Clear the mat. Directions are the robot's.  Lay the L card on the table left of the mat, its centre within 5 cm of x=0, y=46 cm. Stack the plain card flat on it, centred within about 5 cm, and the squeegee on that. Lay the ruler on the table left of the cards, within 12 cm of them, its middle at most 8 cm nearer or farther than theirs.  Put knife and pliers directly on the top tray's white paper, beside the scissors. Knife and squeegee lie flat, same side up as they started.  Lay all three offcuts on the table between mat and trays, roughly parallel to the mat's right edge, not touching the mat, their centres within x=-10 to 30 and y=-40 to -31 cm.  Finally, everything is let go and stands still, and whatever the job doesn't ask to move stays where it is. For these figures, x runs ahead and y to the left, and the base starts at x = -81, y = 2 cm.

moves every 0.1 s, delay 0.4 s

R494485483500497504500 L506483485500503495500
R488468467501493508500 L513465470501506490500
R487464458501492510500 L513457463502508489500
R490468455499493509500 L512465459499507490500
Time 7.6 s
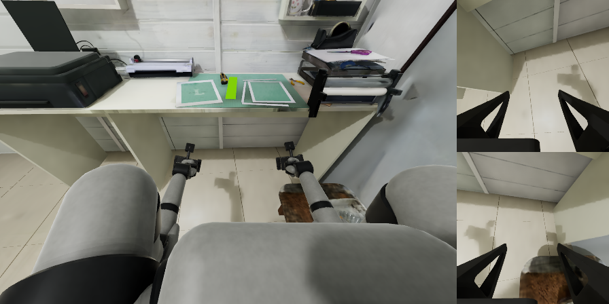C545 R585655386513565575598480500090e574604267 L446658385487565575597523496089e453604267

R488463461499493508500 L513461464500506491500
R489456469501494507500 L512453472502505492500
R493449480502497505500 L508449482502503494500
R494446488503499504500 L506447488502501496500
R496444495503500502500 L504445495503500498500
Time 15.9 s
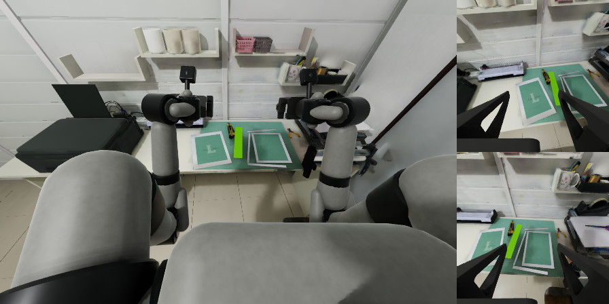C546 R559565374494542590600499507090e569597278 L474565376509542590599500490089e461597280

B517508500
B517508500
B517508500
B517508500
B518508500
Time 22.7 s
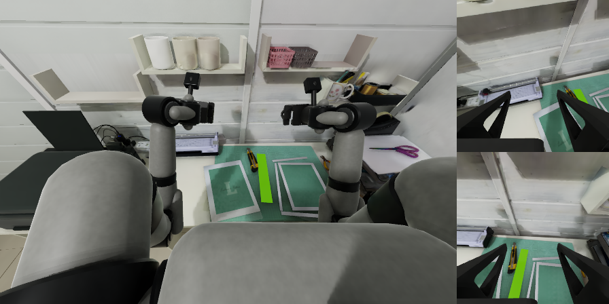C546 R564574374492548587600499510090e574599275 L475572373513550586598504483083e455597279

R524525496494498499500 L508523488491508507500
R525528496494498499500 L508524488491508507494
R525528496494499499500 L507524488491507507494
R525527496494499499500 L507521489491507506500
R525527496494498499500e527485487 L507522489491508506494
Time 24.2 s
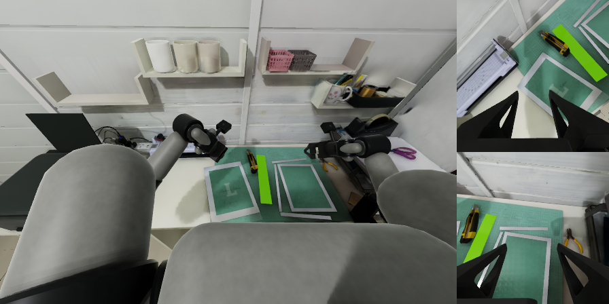C547 R601621367490575566599499515090e600592255 L489613354523586546577513437054e433587276

R501496502 L504516493493506505500
R500496502 L505515494494507505494
R500497501 L509522491492510506494
R500497501 L507518490493507505500
R501498501 L506515495494506505494e507478520
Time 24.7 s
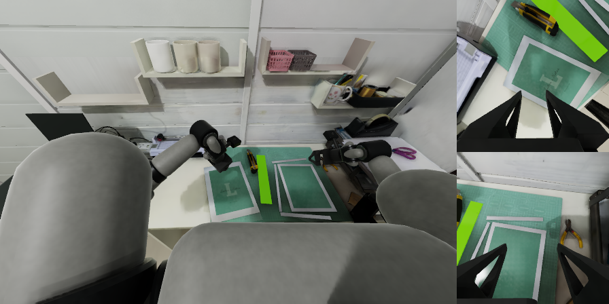C547 R608630365490580560599500516090e604588255 L494626347519594527564509424044e432579281

R500498501 L511518493492509505494e512473524
R500498501 L508515493493507505500
L506511500498504502500
L505513500499503501500
L502516498e506492508
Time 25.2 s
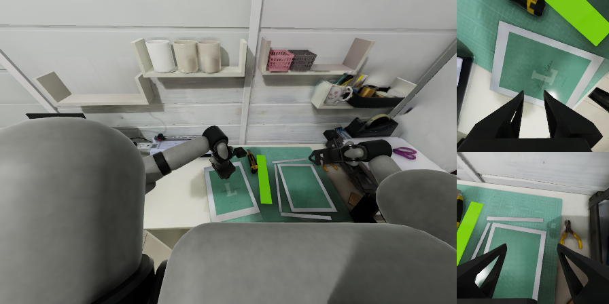C547 R608630365490579560599500517090e604588255 L497637341512599512553504415034e434571288

L502512498498501501500e505491508
L501506502
L503504503
L503506500500501500500
L502508498e504494506
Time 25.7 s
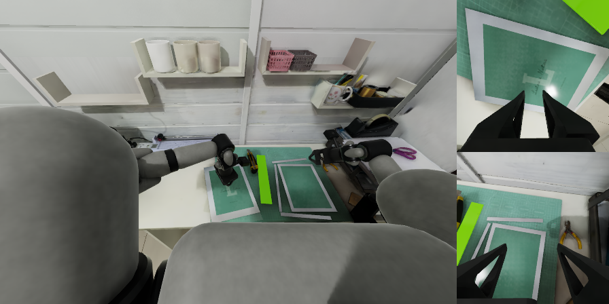C547 R608629365490579560599500517090e604588255 L499646338509600505547500412032e438566293

L502508498498501501500e504493506
L500504501
L502500503
hold
hold
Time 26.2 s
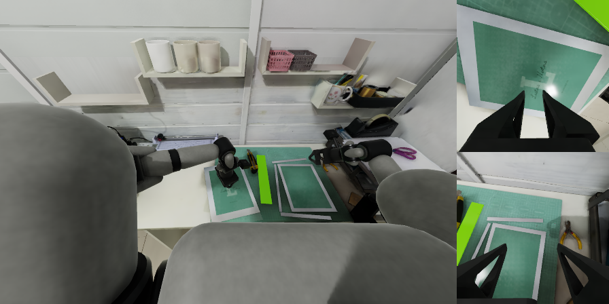C547 R608630365490579560599500517090e604588255 L500650338508600504546499411032e440565295

hold
L502507504
L503515507
L503515504
L503511499
L503509497
L501508498
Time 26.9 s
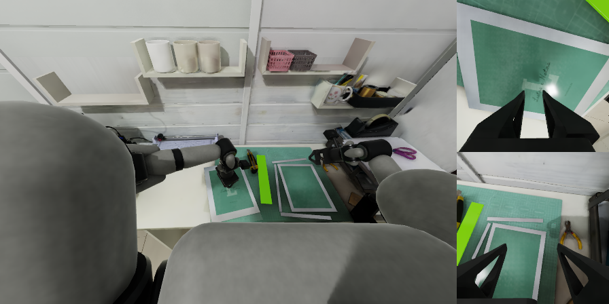C547 R608630365490579560599500517090e604588255 L500652341507600504546500411032e442565296

L502506497
L501505497
L501504498
L501502498
L494502498500502500500
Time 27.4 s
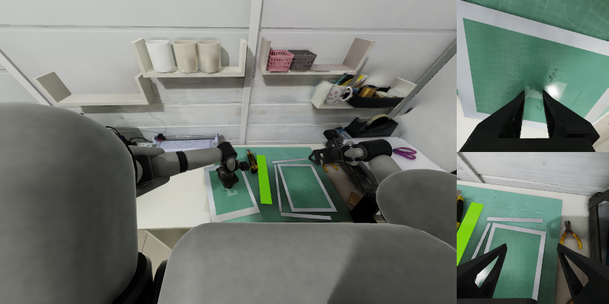C547 R608630365490579560599500517090e604588255 L500657342507600504546501411032e444567296

L489502497
L479502497499502500500
L470502497499502501500
L460502498500503502500
L457502498500504501500
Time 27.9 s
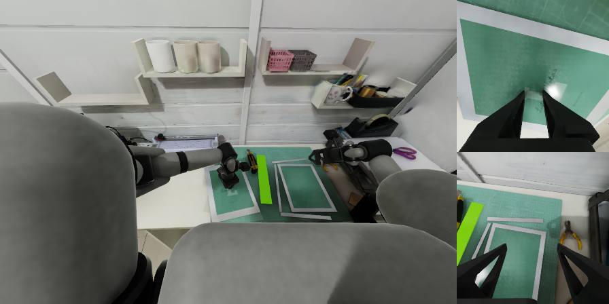C547 R608630365490579560599500517090e604588255 L501658342508600505545501411032e444566296

L464502498
L463503497499502502500
L463503496499503501500
L465503495499502502500
L462504495499502503500
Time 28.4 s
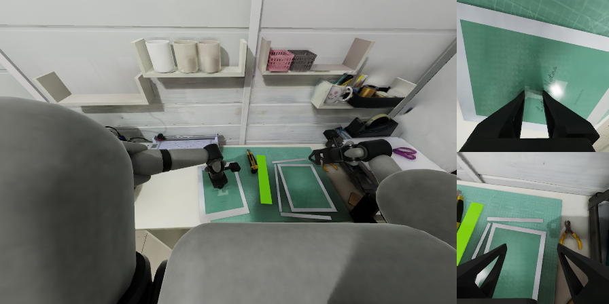C547 R608630365490579560599500517090e604588255 L488658342510599505539501408032e436560294

L462503495499504501500
L463503496
L459503496499501503500
L461503496499503501500
L465503495
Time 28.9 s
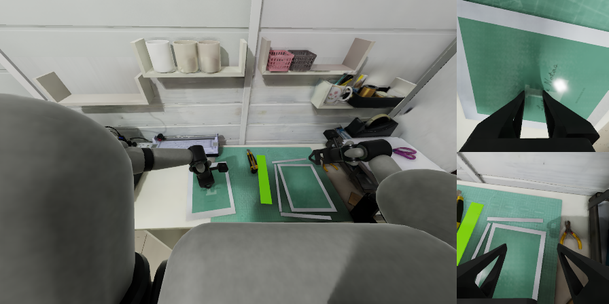C547 R608630365490579560599500517090e604588255 L474658343510599505533501406032e430553290

L465503495499501502500
L473502494498502502500
L475502495
L478502496499501501500
L482502496
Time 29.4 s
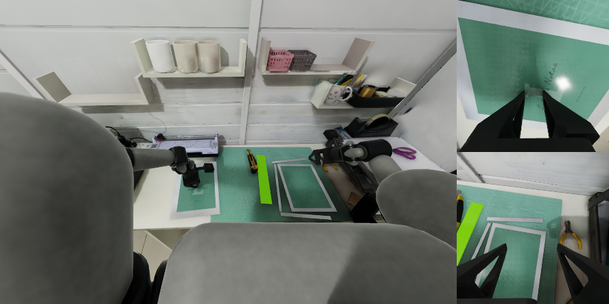C547 R608630365490579560599500517090e604588255 L458658343510599505529502404032e425548286

L488501496
L490501496
L490501497
L489501497499501501500
L489501497
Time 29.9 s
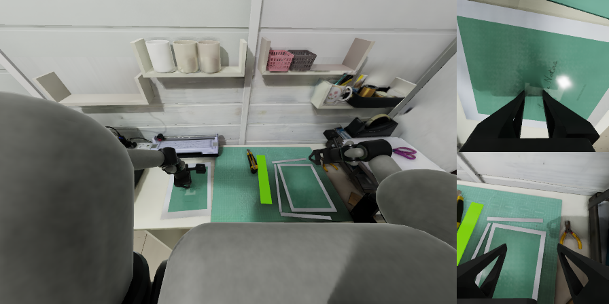C547 R608630365490579560599500517090e604588255 L450658343509600504526501404032e423546284

L489501497
L491501497
L493501496
L495501497
L496501497
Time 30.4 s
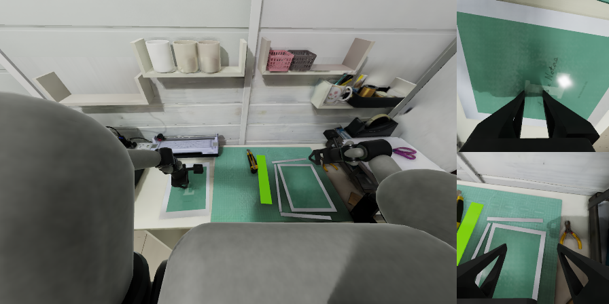C547 R608630365490579560599500517090e604588255 L447658343509600503525501403032e422546283

L496501497
L497501497
L497501497
L498501497
L498501497
L499501498
L499501498
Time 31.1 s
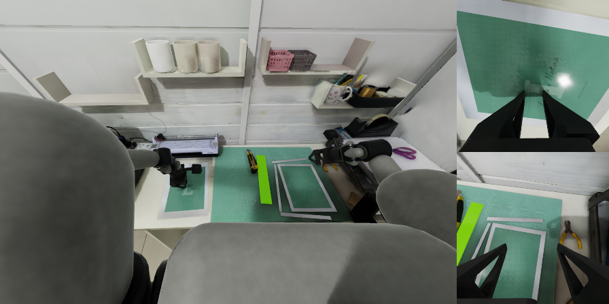C547 R608630365490579560599500517090e604588255 L445658343508600503525501403032e422546283

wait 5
R509511501494503499478 L500497499
R518524502489505498478 L500494498
R516517502492505498490 L500495499
R515514504492505499480 L502490501
R517522504488506499479 L504485503
R515516502491505499489 L504486505
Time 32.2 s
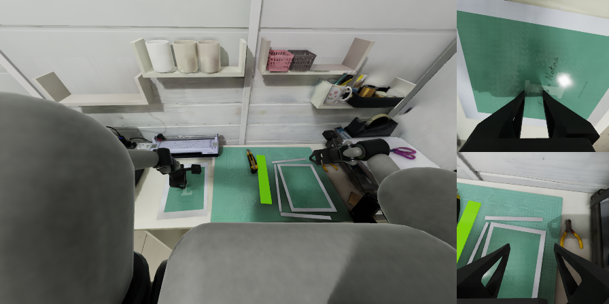C547 R610633366491582556599500516072e604586258 L444658342508600503525501403032e422545283

R514510503495503500485 L505474509
R518514503494503500485 L506464508
R521516503494503499493 L506461509503501499500
R509508504497502500500 L503472510
R508502505 L504486506
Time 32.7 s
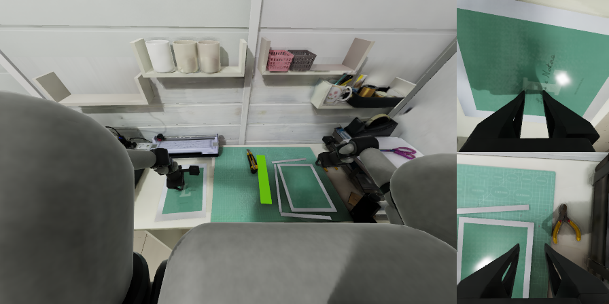C547 R618643366497590543600499508041e604581268 L443656339507600501526499403032e420543281

R511503503 L506492505
R512505500 L507493505
R508505500 L507493505
R506503501 L507493505
R505502502 L507493505
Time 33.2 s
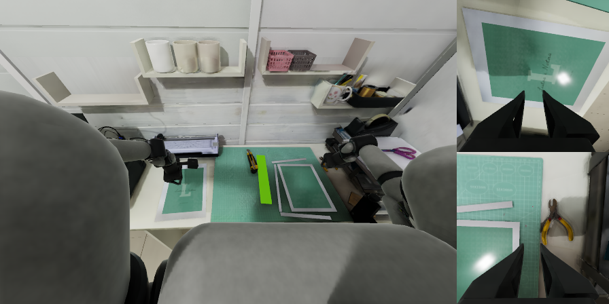C547 R627648367500593537600499504029e603577275 L443647341507600502525501403032e419537279

R504503502 L504494505
R504503501 L502496504
R504503501 L502497503
R501502501 L502497502
R498501501 L501497502
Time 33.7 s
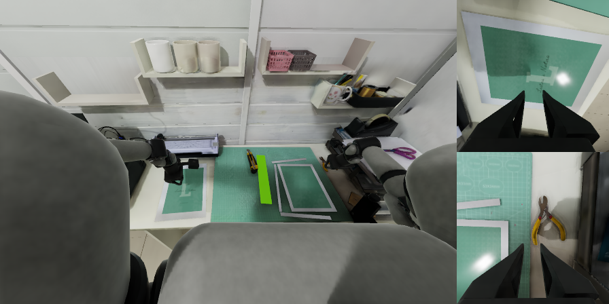C547 R632650367500593537600499504029e603575276 L444646341507600502525500403032e419536279

R496500502 L501498502
R496500501
R497501501
R498501500
R498501500
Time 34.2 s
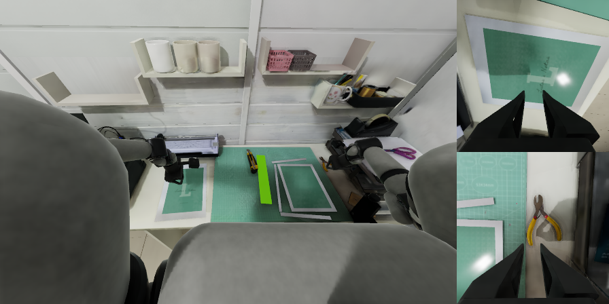C547 R634651367500593537600499503029e602574278 L444646341508600502525500403032e419536279

hold
hold
hold
hold
hold
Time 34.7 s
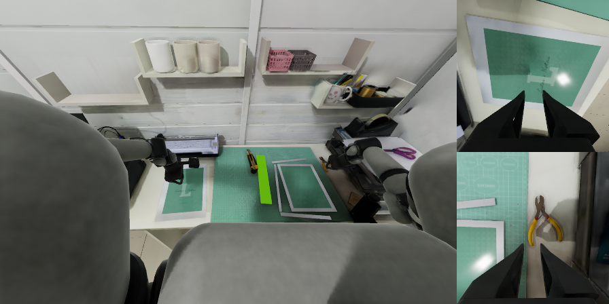C547 R634651367500593537600499504029e602574278 L444646341508600502525500403032e419536279

R499506505
R497512510
R494511509
R494505507
R499503503
R501503501
R500503501
R499502502
hold
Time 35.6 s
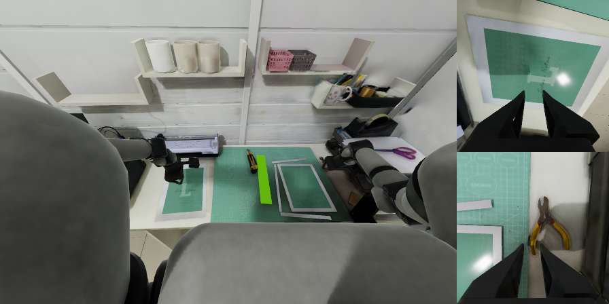C547 R633656369499593537600499504029e598574283 L444646341508600502525500403032e419536279

hold
R499500501500500500494
R499500501500500501494
R499500500500500500488
R500499500500500500488
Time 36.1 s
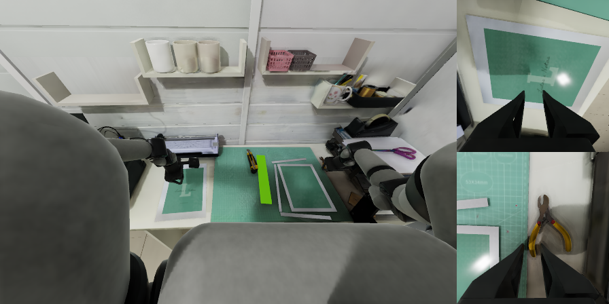C547 R633658369500593536600499504029e597574284 L444646341508600502525500403032e419536279

R500500500500500500489 B500500500
R500500500500500500493
R500500499500500500493
R500500499500500500494
R501500498499500500495
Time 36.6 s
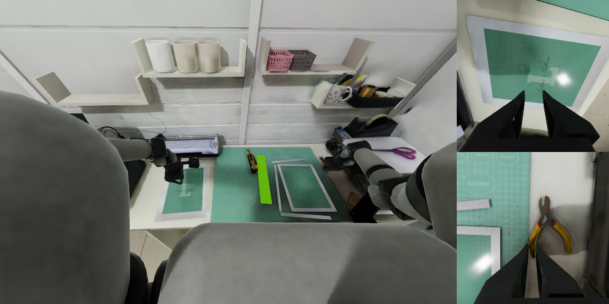C547 R633658370499593537600500504012e596573285 L444646341508600502525500403032e419536279

R502497497499501500504
R501492499
R492485497
R484479495
R480471495
R482466493
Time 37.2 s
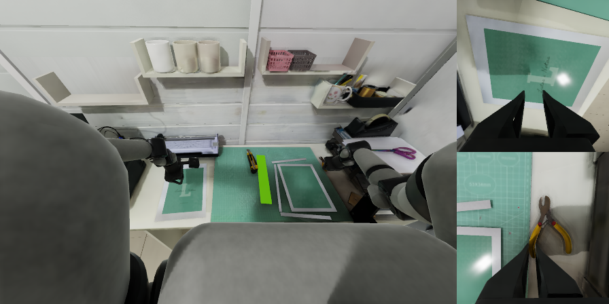C547 R632657370498593537600500505011e597574284 L444646341508600502525500403032e419536279

R493476496
R503489499
R507498497
R507498497
R507497497
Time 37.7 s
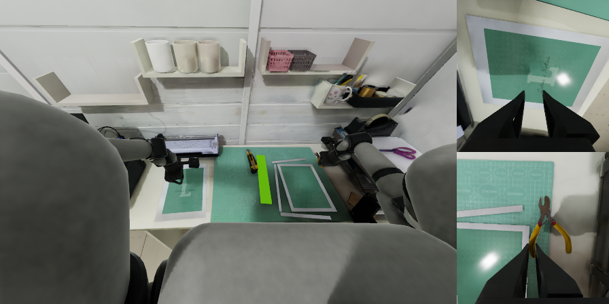C547 R620646370496593537600502505011e601577277 L444646341508600502525500403032e419536279

R505498498
R502499499
hold
hold
hold
